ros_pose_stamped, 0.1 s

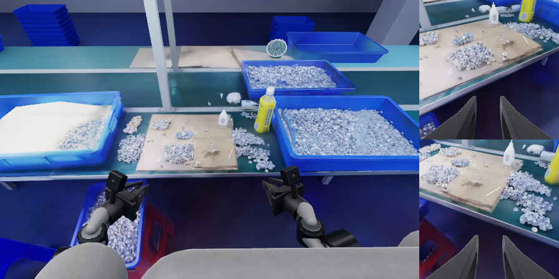R 421 -131 138, 86 39 -33, 42 -91 0, 23. L 410 256 141, 83 -47 -29, -50 -87 0, 23. Base. Camera 65 60 690, 70 -1 -71, -1 -100 1
right_pose: {position: {x: 0.4214, y: -0.1307, z: 0.1381}, orientation: {x: -0.797, y: -0.176, z: -0.565, w: 0.122}}
right_gripper: {position: 0.0234}
left_pose: {position: {x: 0.4102, y: 0.2556, z: 0.1406}, orientation: {x: 0.777, y: -0.207, z: 0.575, w: 0.152}}
left_gripper: {position: 0.0231}
base: {forward: 0.0000, left: 0.0000, turn_left: 0.000}

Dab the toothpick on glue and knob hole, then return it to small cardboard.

right_pose: {position: {x: 0.4213, y: -0.1306, z: 0.1380}, orientation: {x: -0.797, y: -0.176, z: -0.564, w: 0.122}}
right_gripper: {position: 0.0240}
left_pose: {position: {x: 0.4103, y: 0.2555, z: 0.1406}, orientation: {x: 0.776, y: -0.207, z: 0.576, w: 0.151}}
left_gripper: {position: 0.0240}
base: {forward: 0.0105, left: 0.0005, turn_left: 0.000}
